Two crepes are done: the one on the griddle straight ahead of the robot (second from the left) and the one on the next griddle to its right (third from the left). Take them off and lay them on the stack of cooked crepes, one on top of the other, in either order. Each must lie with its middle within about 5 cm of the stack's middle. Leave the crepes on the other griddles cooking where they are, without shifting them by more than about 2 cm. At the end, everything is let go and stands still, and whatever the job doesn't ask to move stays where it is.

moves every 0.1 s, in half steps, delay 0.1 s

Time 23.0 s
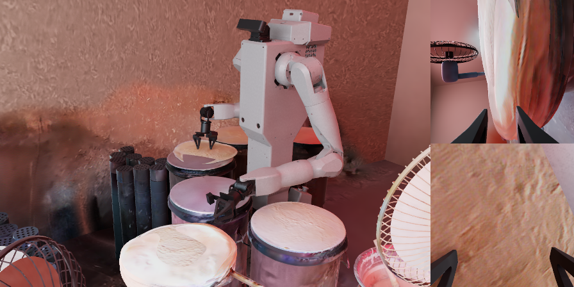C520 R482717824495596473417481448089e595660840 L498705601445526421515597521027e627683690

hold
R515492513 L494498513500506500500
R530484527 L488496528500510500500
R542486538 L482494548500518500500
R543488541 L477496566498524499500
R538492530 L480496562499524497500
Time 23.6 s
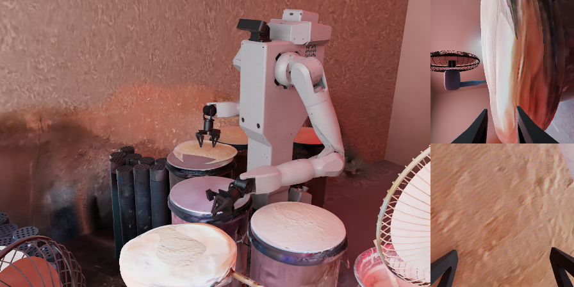C520 R488715830495596473417481448089e600656841 L494704610436526427517597520027e629682690

R535494526e531480490 L482496560499524497500
R536498529e529484486 L478492562498526499500
R536500529 L474492567498526499500
R523500516 L487496542498516499500
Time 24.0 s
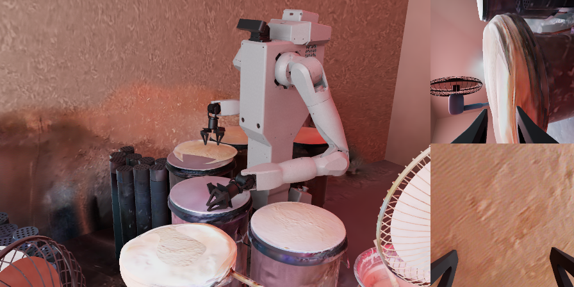C520 R494714835494596473417481448089e605652840 L490703622426526438520597517027e633681688

R524500521 L486496539498516499500
R530500527 L478498555498522499500
R534500532 L475496563498526499500
R544502539 L471498565498528499500
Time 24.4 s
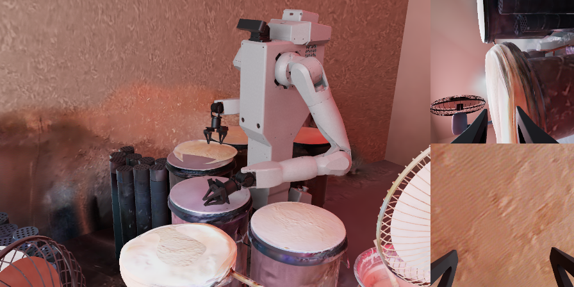C520 R500714841494596473417480448089e610648839 L485702635417526451523596513027e635679686

R541500535e526480486 L469498561498530499500
R537500532e522488481 L472500549498526499500
R537504532 L470496548498526499500
R538508533 L468498555498528499500
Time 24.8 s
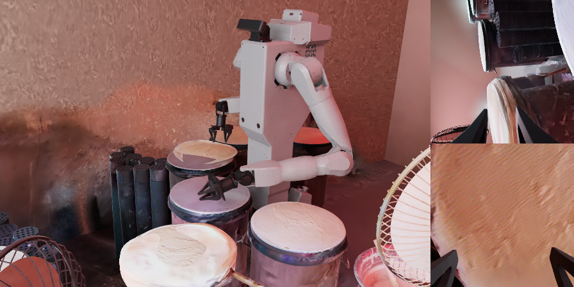C520 R507714848495596474417481447089e614645836 L479703647409527467526596508027e635678682

R534508528 L471500550498526499500
R523514516 L469502549498524499505
R512520508 L469504554499528497505
R507518507 L471502550499526497500
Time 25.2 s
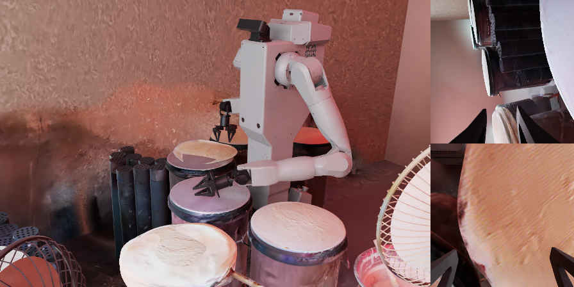C520 R512716852494596473417481448089e617645833 L474703657405527483527596503030e633678678

R497510498e497498508 L472498546498524499500
R488502489e496496517 L468502551498526499500
R488500489 L469504549498526499500
R484498492 L469502549500526500500
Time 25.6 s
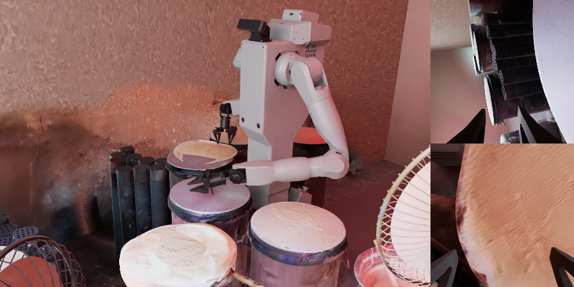C520 R512719851494596472417480449089e616645832 L468703670404528502528596497031e629678674

R480498487 L467500553498528499500
R481498485 L472500546498524499500
R478498483e491498520 L469498546500524500505
R480498484e490494525 L466502554501528498505
